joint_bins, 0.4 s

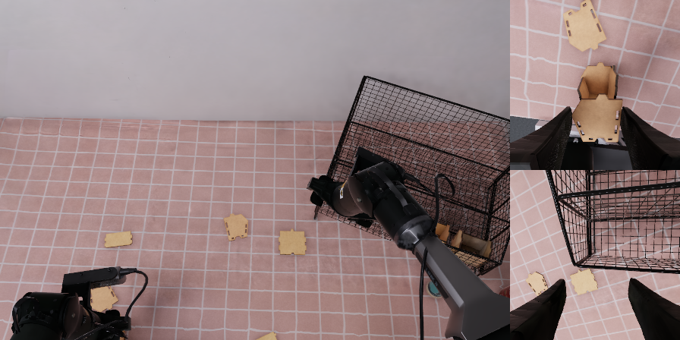R joints 21 98 -76 -2 55 47, 364 -150 148, 25 10 -96, -38 -91 -19, 64. L joints -5 62 -29 -3 60 -13, 138 282 89, 0 1 -100, 15 -99 -1, 51. Camera 18 8 939, 47 0 -88, 0 -100 1

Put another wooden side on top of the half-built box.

128 128 128 128 128 128 167 132 139 125 127 119 134 101
